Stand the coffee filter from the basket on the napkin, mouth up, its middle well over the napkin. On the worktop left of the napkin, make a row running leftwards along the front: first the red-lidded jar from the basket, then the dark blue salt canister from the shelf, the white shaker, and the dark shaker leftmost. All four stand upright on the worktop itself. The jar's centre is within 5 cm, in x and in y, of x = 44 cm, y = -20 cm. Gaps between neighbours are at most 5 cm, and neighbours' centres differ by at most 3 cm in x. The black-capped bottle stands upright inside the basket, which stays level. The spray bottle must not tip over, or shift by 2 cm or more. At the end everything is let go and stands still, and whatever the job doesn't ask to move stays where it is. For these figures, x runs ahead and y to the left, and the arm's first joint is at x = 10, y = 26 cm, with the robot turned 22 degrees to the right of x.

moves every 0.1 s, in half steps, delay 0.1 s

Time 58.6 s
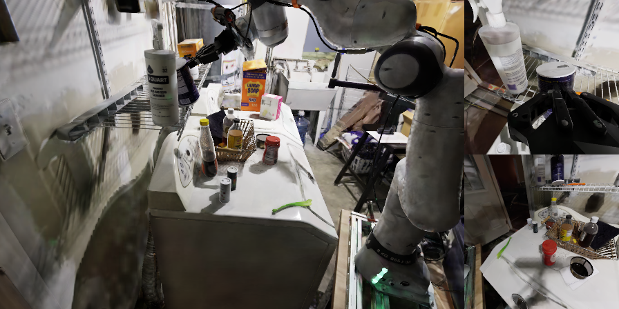C531 R464545457419549469464499593007e600523390

R506512506
R505516507500500500517
R505518507500498500512
R503518506500500500520
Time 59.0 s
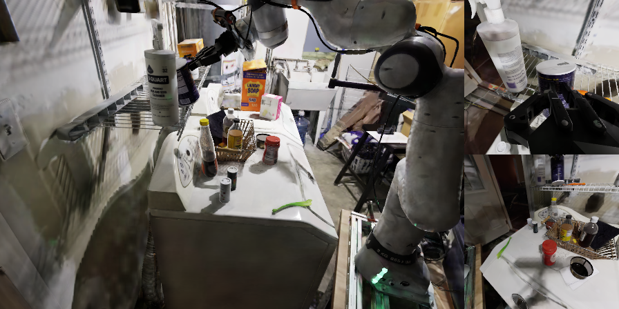C531 R464547457419550469464499593020e600523390

R502516508500500500512
R501516507499500502520
R498514508499500502511
R496512507499500502516
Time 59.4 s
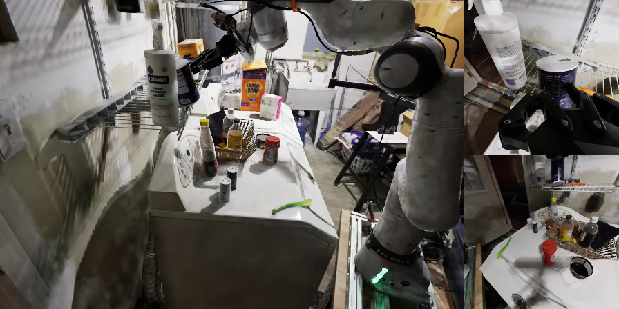C531 R465550458419550469463499593040e600523390

R494508506499500502509
R494506506499500502512
R494502506499500502505
R493502505
